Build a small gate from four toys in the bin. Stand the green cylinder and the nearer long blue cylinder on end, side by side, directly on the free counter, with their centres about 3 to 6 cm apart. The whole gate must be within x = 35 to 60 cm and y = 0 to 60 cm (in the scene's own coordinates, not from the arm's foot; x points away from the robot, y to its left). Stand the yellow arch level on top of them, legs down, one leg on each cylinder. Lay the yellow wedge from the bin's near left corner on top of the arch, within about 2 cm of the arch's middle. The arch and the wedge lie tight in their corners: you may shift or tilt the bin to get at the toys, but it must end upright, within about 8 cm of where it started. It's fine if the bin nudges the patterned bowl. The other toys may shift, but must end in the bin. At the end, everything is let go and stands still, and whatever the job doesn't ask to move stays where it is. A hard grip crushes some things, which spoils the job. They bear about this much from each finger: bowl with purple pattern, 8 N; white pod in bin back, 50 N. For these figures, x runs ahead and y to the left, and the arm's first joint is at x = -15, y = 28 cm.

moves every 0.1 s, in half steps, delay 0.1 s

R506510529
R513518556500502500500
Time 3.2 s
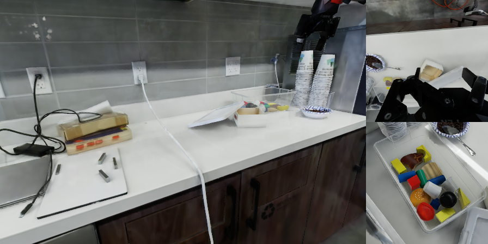C518 R606503423489597522407498464088e654431296

R517526583
R517520577
R517522588502500499500
R517520595
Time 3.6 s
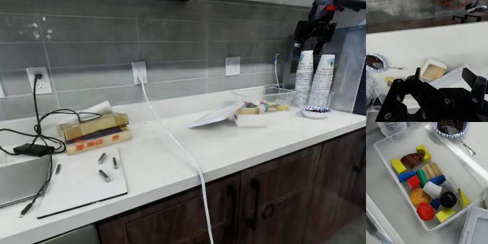C518 R608507430489597521406497466088e653430302

R519520605504500498500
R514514585
R514516589
R514518594503498501500
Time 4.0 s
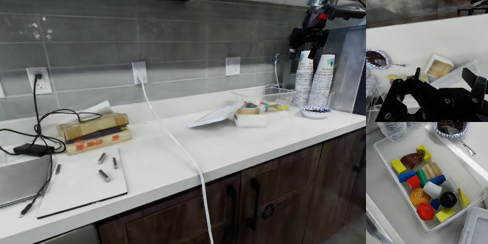C518 R611510440490597522405498468088e649429311

R518520605503500501500
R514516585
R514518589
R512520595503498501500
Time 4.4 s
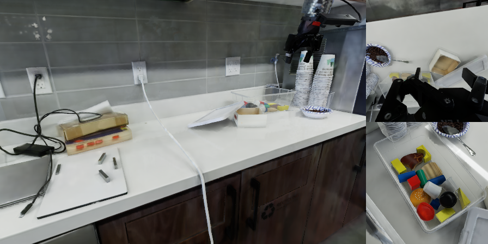C518 R613514451491597523405499469088e646430321

R515520605
R513516588505498502500
R515518591
R515518596503500501500
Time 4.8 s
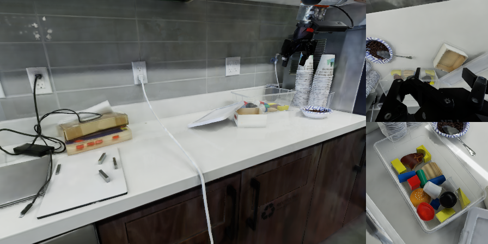C518 R615518461491597524405499470088e643431330

R518520605
R513514588
R513518592503498501500
R515520596504498500500
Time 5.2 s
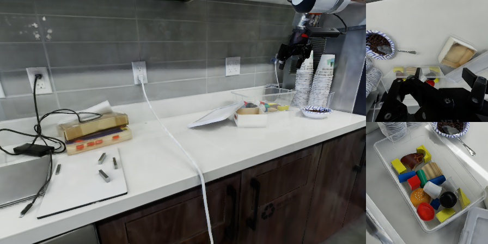C518 R618521472492597524404499471088e640435340

R518520605
R515516587
R515518591503500501500
R514520598
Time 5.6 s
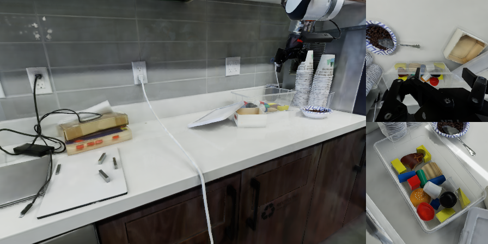C518 R620525483492597525404499472088e638439349

R516520606504500503500
R514516585
R515518587
R515518591502498499500
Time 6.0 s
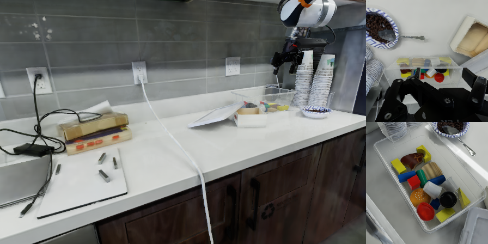C518 R622528494492596527403499474088e636445359

R515518596
R510514582
R509514576
R508512568
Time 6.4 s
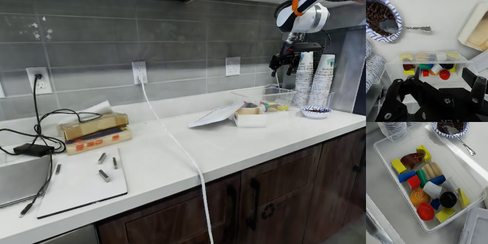C518 R625532504494596527403501475088e635452367

R507508562501498502500
R506506555
R502504548
R501500542
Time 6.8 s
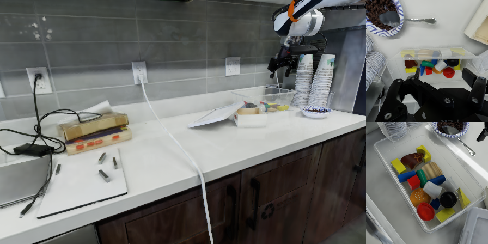C518 R626534511494596528403501476088e635459373

R501500538
R499498534
R500498531
R500500531
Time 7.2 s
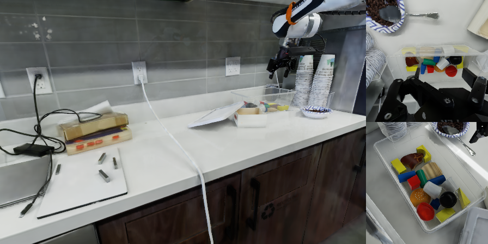C518 R627535515494596528403501476088e635463377

R499498525
R498496519
R497494515
R496492511
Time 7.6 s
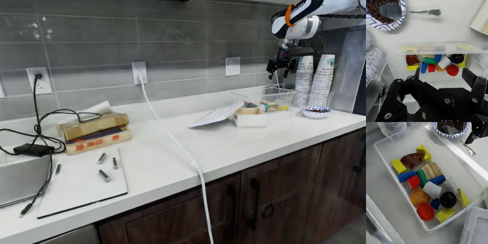C518 R628536517495596528403501476088e636466379

R496492509
R497494508
R498494505
R500498504
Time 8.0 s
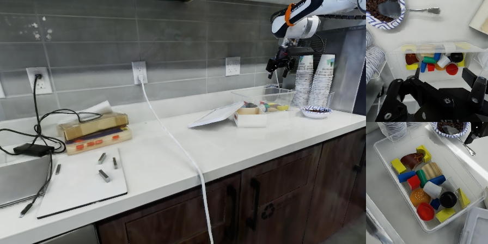C518 R627535518493596528403501475088e636467379

hold
hold
hold
hold
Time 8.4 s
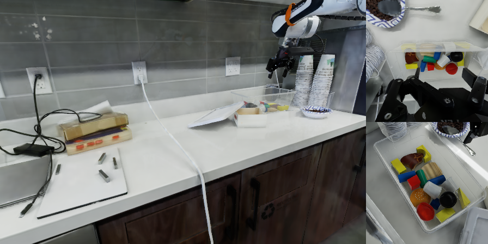C518 R627535519493596528403500474088e636468380

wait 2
R505524513
R508550529503500501500
R514572545
R513566543503498501500
R512570550
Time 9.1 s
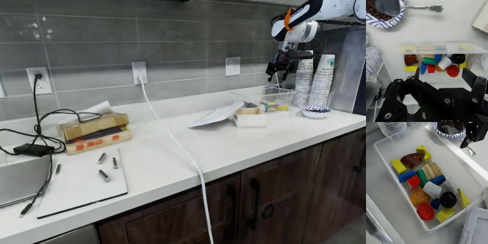C518 R628541520492596527403499474088e637472383

R510572551507498501500
R507570550507498501500
R506580539504498500500
R504586529502500499500
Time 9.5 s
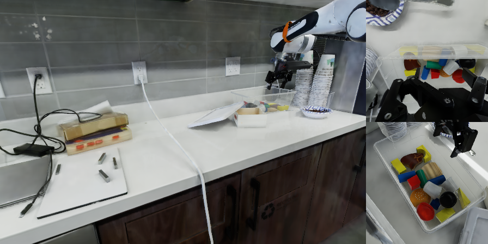C518 R630553525491596526404499473088e638482387

R501562524
R503548505498502496500
R505536488493504495500
R511520465486508494500
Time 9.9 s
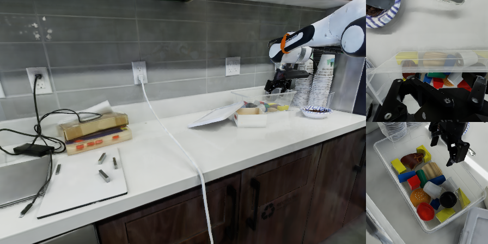C518 R631564526492597524404499473088e639490390

R518510446478512493500
R519504452483512493500
R522502446482516491500
R523502444484518490500
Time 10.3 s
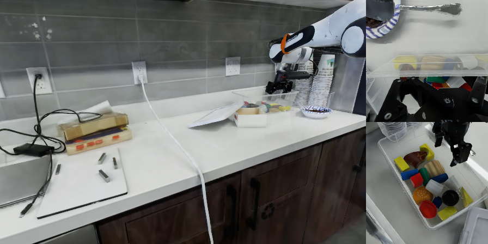C518 R631566522492598518403497474088e639490390

R525500438484520490500
R521500444486516489500
R521500444486516489500
R520500447488514490500
